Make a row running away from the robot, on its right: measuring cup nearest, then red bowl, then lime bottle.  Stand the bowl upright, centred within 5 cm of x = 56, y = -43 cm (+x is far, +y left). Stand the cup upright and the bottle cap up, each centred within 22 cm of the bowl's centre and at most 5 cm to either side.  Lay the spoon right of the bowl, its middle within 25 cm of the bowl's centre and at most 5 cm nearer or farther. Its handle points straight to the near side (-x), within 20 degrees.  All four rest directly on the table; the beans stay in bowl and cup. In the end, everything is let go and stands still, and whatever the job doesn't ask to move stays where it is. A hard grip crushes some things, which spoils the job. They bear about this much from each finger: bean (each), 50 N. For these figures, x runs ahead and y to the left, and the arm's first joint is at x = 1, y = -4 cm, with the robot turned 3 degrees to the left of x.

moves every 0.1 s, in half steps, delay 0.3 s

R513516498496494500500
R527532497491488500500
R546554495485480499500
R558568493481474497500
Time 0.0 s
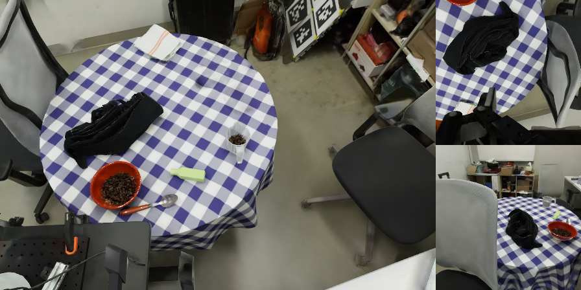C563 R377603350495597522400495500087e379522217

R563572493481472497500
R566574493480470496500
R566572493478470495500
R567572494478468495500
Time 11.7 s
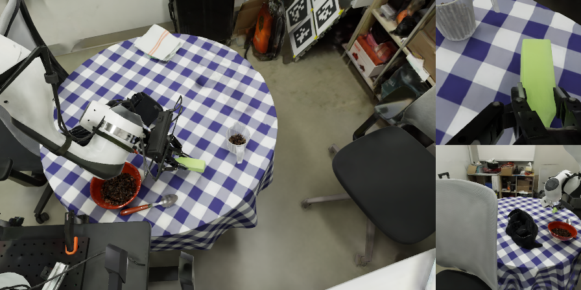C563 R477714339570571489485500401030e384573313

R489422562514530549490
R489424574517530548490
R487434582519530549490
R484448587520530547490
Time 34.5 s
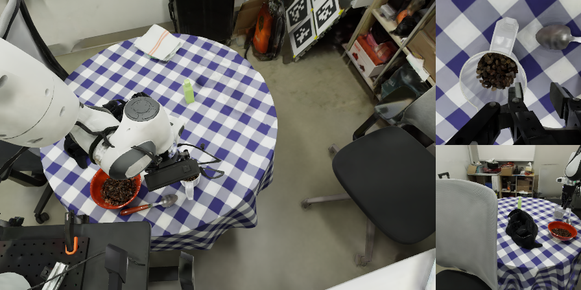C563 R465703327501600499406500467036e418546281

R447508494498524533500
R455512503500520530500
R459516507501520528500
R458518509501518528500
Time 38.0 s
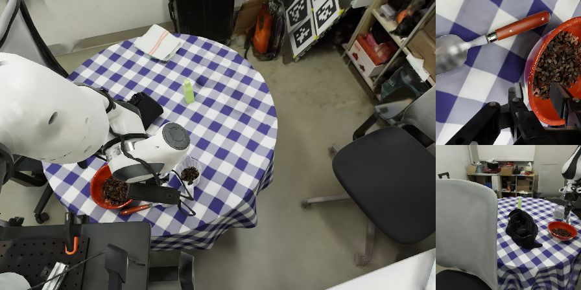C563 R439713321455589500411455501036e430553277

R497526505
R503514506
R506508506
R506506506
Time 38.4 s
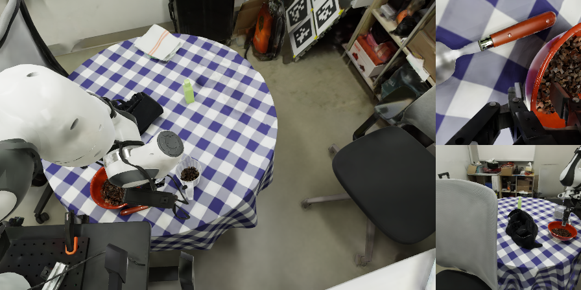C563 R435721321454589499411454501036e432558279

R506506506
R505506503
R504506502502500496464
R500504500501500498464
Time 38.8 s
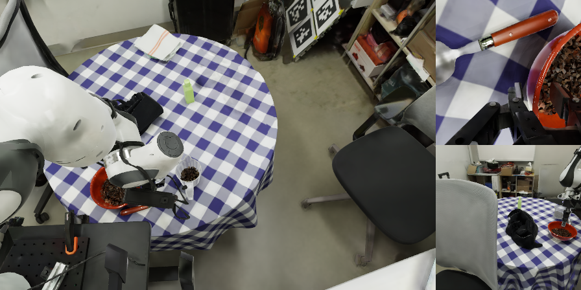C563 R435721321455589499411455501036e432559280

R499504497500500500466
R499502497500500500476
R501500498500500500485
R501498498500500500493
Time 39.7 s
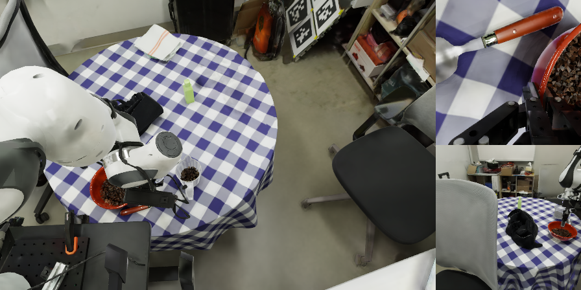C563 R435722322456590500410456500007e432559280

R490444490
R486458488
R485468490
R485472490
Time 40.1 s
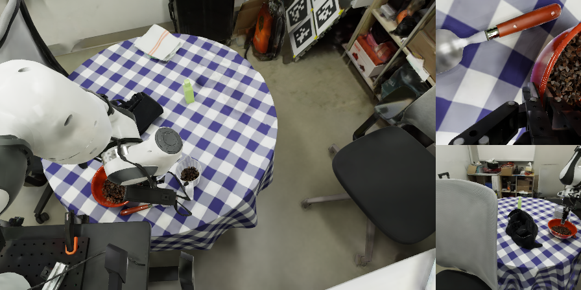C563 R437718323458591501409458499007e431556279

R487474491
R490474492
R494480494
R497488496
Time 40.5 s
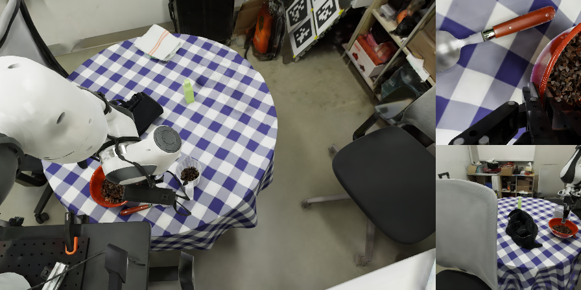C563 R436716322457590501410457499007e430554278

R498496499
hold
R500506500
R502506501
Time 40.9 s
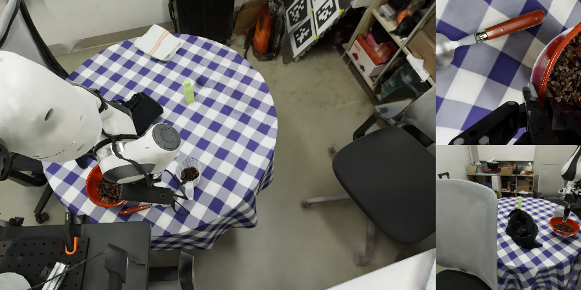C563 R435713321456590500410456499007e428552277

R501506503
R503506504
R503506504
R503506504
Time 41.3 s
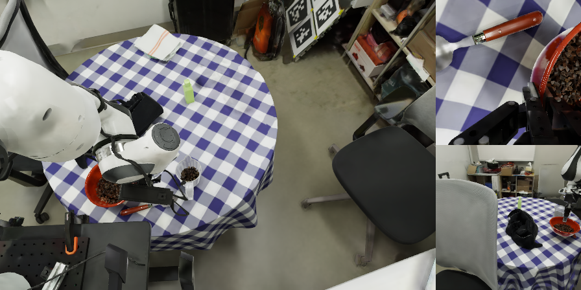C563 R435713321456590500410456500007e428552277

R503506504
R503506504
R514502521500508500493
R525500538500514500493
R540496561500522500493
R549492577502528501493
R549492581502530501493
R552492583501532503493
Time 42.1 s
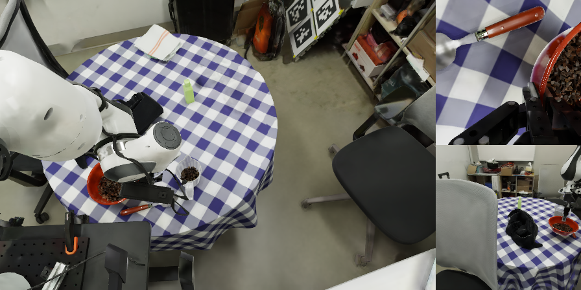C563 R437713323457590501410457503007e428552277

R555494583501534503493
R560494583501534503493
R546498562501526503493
R552498558501526503493
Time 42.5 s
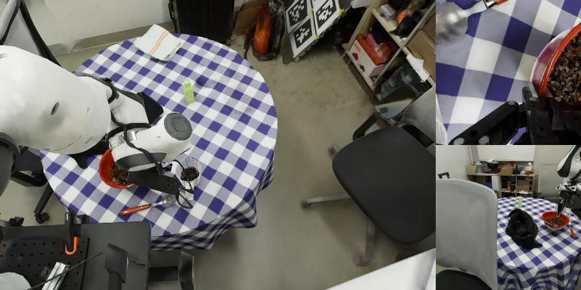C563 R445710334458591508411457517007e429554278

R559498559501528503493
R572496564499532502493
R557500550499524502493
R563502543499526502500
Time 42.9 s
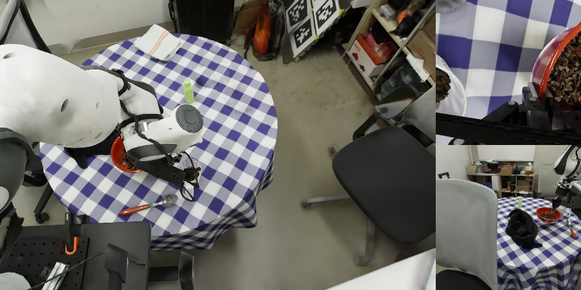C563 R451709342459590514414457528007e430557280

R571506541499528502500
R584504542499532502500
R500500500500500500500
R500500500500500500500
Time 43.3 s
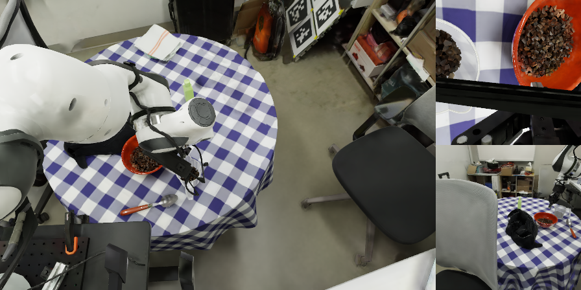C563 R461706351462590520420457541000e432559281

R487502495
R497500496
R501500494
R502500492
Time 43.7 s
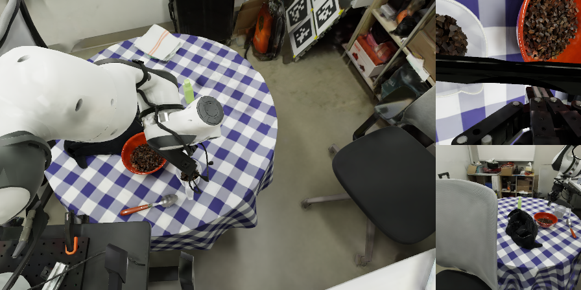C563 R465706354463590523423456546000e433561281

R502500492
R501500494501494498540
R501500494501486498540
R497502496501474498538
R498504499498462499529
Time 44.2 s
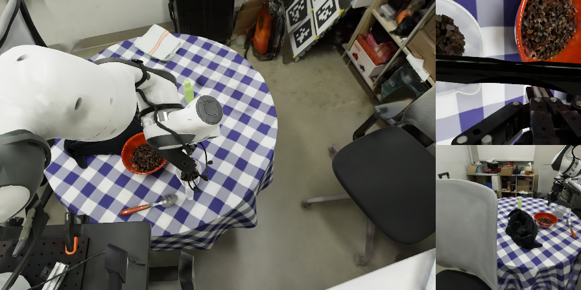C563 R465706354462590523423456546000e433561281

R502506501499454497520
R504510505499448497511
R506518506499446497500
R509524505499444497500
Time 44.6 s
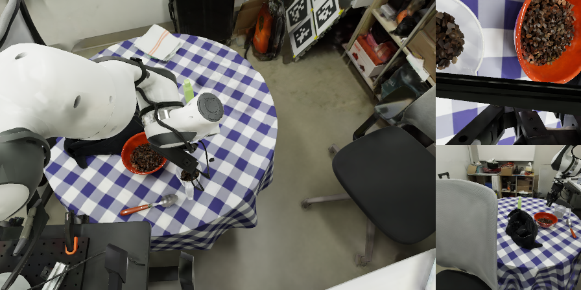C563 R463705354460590519419456538033e432561282

R509526505499442497500
R510526508499442497500
R510526508498444499500
R511524508498446499500
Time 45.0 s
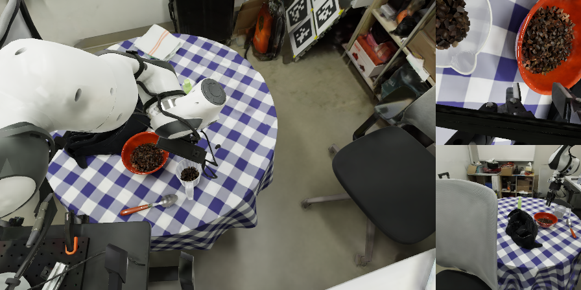C563 R462704355457590510412456519040e432563284

R512524507499452497500
R515524506499456497500
R514522503499464497500
R515520501499472497500
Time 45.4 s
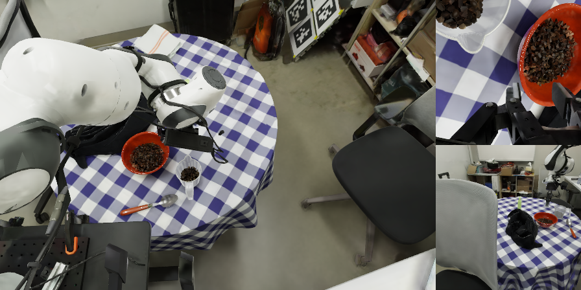C563 R461705355456590499410456496040e432567287

R514518499499480497500
R515516497498486499500
R515514497498490499500
R515514497498492499500
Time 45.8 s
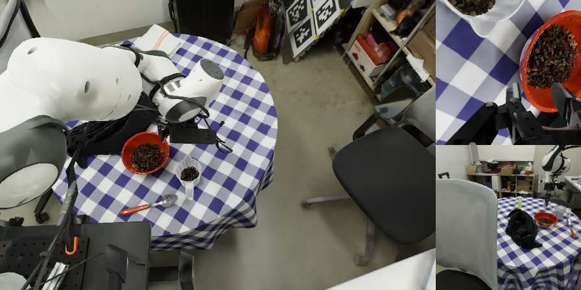C563 R461707357457590492412456481040e432571289

R514514496499492497500
R510514499499494497500
R504510500
R502504501
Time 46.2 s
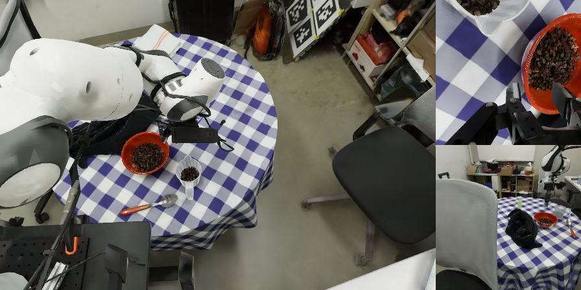C563 R462707356457590490413456479040e432572290

hold
hold
hold
hold
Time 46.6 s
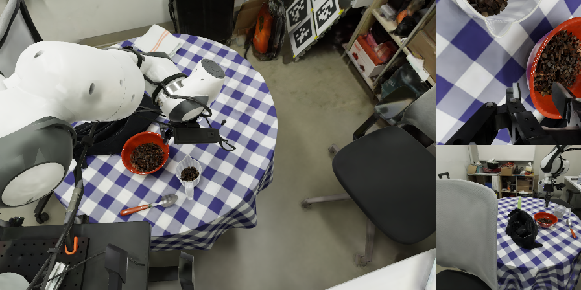C563 R462709356458590489413457477040e432573291

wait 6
R490510497
R484524496
R473546492
R465564492
R466572495
R469572499
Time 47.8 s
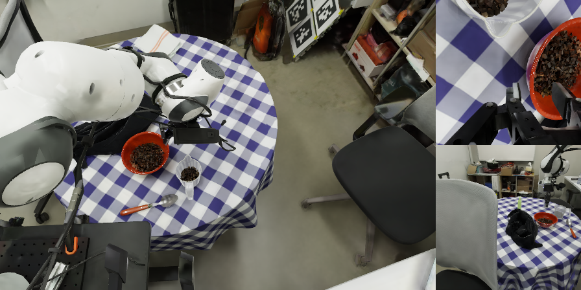C563 R462709356458590488413457477040e432574291

R477558501
R484544505
R492528507
R495516509
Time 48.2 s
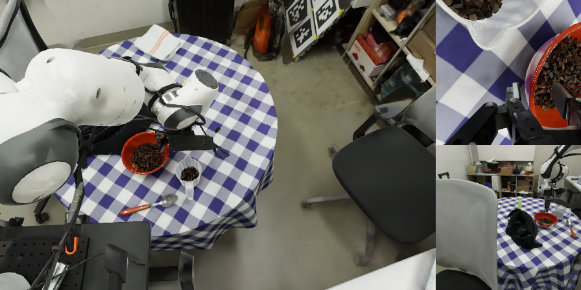C563 R457718354458590487413456477040e432577292

R497512510
R497510510
R497510510
R497510510
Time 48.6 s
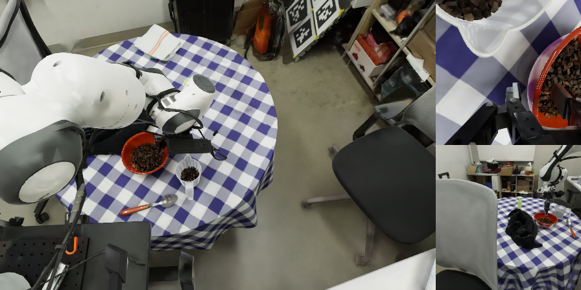C563 R456721353458590487413456477040e432578293

R496510507504502500460
R494508506502502501460
R495504504502500501462
R495502504502500501471
R498500504502500501481
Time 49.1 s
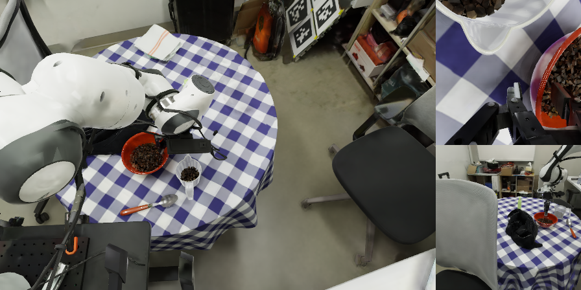C563 R456722354459590488413457477033e432579293

R499498502502502501491
R500482500502500501493
R500464500502500501493
R500446500502500501493
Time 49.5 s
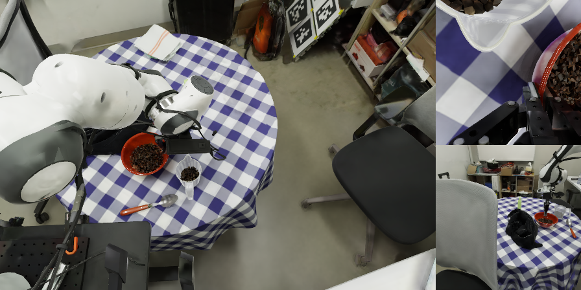C563 R455722354459590488413457477007e432579293

R499430497
R498436495
R494448490
R492462486
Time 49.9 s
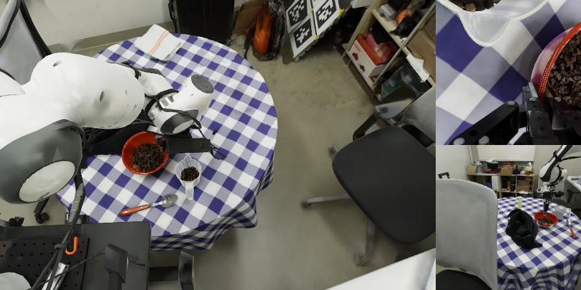C563 R456721355459591489413458476007e432578293

R490472485495500504493
R492476486495500504493
R493476487
R494476490
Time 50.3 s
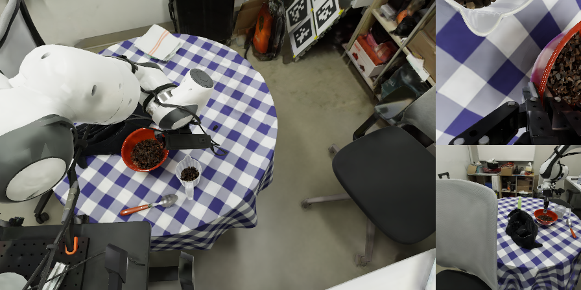C563 R456717356460591490412459476007e431574292

R498480492
R498486495
R498494499
hold
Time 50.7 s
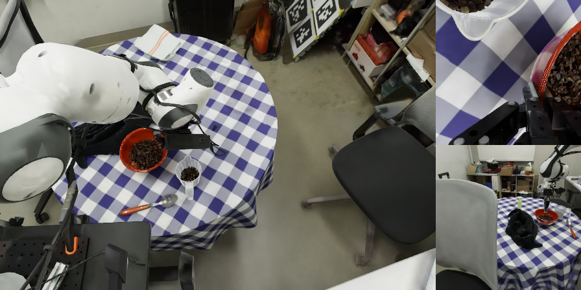C563 R456715355459590489413457476007e431573292

R499506502
R499506502
R502506501
R504504502
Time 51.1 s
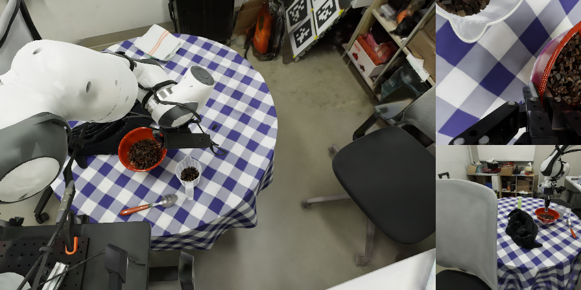C563 R455713354458590489413456476007e431572291

R503504504
R503504504
R503504504
R504504502
R512504507500506500493
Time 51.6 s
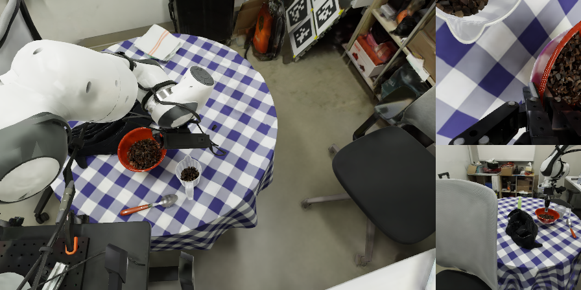C563 R455713354458590488413456476007e431572291

R522504510500512500493
R540502515501524498493
R555500521503534499493
R570502527503544499493
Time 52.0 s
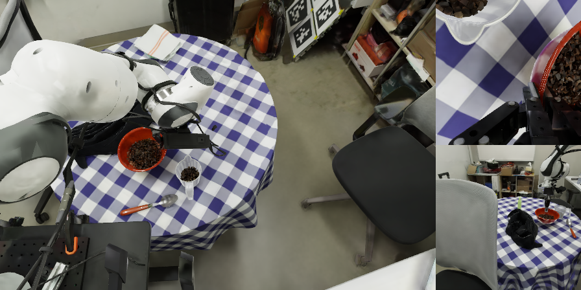C563 R455713354458590489413456478007e431572291

R579504530503548499493
R584508530503550499493
R585512533503552499493
R585516533501552498493
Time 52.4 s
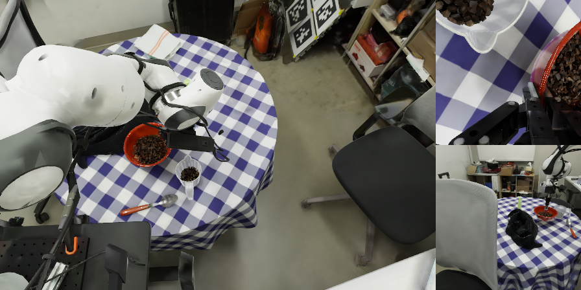C563 R460711355457590494411456490007e432572290

R586520535501552498493
R586526535501550498493
R582530533501548498493
R564530528502536496493
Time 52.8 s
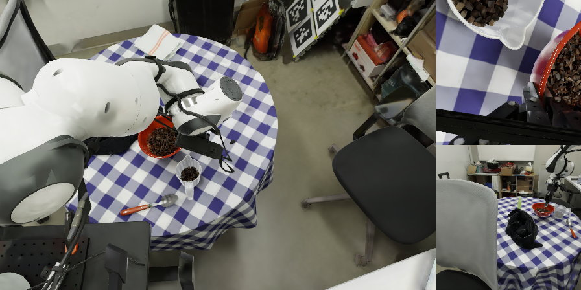C563 R473711359456590507412456516007e436576287

R553534524502528496493
R543538521502522496493
R540538519500520496493
R536536517500516496493
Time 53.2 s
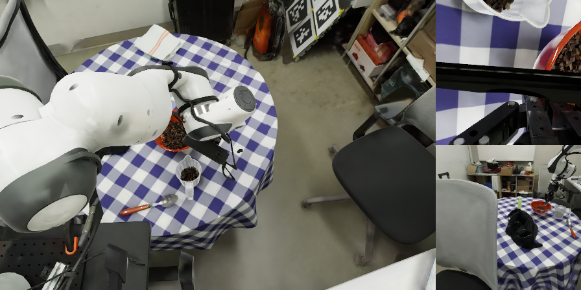C563 R482713361459590517418456535007e439581286

R531528515500512496493
R525526513502508496493
R519524511
R518528510
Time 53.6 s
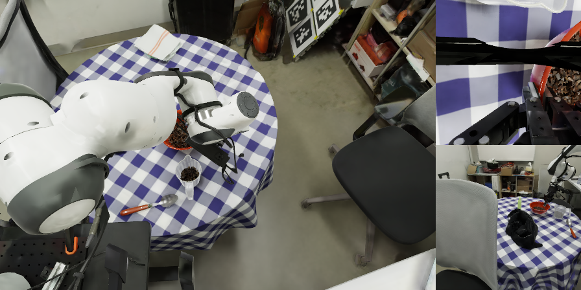C563 R485716363461590520421456542007e440585286

R517526507
R517526507
R517524507
R516520509
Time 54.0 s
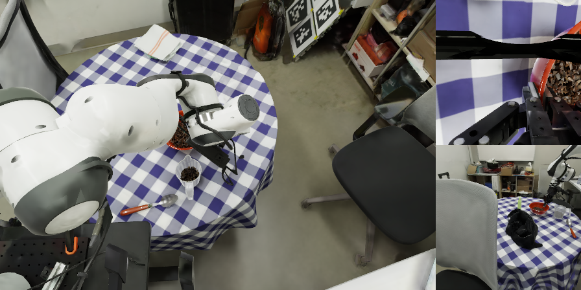C563 R486719363461590521422456544007e440588287

R516516509
R516512509
R514510508
R514510508
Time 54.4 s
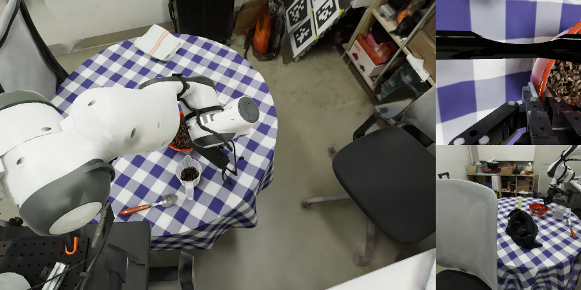C563 R487721363461590521422456545007e441589287

R513510505
R508508502
R504506502
hold
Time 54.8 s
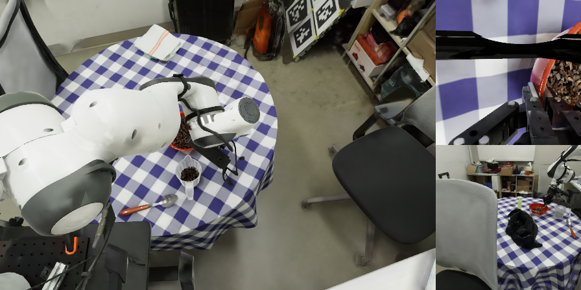C563 R488721364462590522423456545007e441590287

hold
hold
R499504497
R499504497
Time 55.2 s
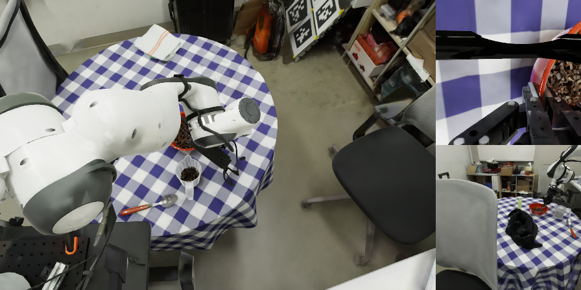C563 R489722365463590522422456545007e441591287

R499504497
R499504497
R499504497
R499504497
R499504497
R499504497500500500533
R499504497500500500533
R499502497500500500532
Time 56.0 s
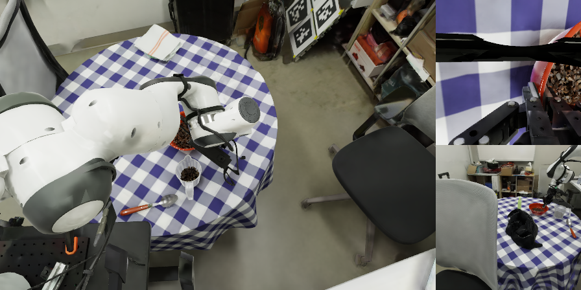C563 R489722365463590522422456545007e440591288

R500498500499500502523
R501490503499500502514
R503488504500500500505
R499490502
